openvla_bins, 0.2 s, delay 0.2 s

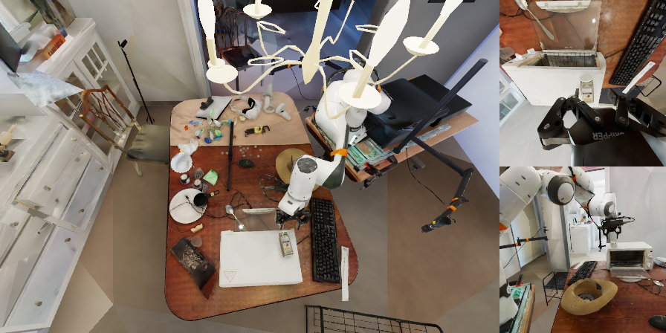R 171 265 908, -7 79 61, 100 3 8, 72. Camera 1195, 0 -55 -84

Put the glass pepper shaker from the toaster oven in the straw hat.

126 131 124 127 126 127 220
